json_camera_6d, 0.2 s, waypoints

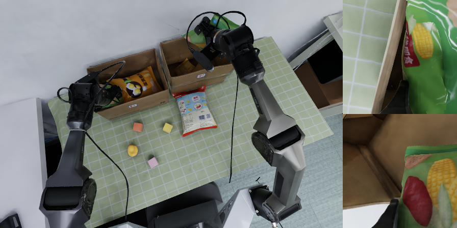R 136 -274 587, -8 -46 88, -75 -55 -36, 88. L -255 -61 672, -7 -2 100, 85 -52 5, 72. Camera 763, 0 -26 -97
{"right": {"position": [0.136, -0.274, 0.587], "rotation": [-0.655, 0.692, 0.304, -0.751, -0.555, -0.358], "gripper": 0.088}, "left": {"position": [-0.255, -0.061, 0.672], "rotation": [-0.515, -0.856, -0.050, 0.854, -0.517, 0.052], "gripper": 0.072}}

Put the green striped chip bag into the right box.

{"right": {"position": [0.144, -0.272, 0.630], "rotation": [-0.629, 0.721, 0.290, -0.776, -0.563, -0.284], "gripper": 0.084}, "left": {"position": [-0.255, -0.066, 0.661], "rotation": [-0.518, -0.853, -0.064, 0.853, -0.521, 0.030], "gripper": 0.066}}
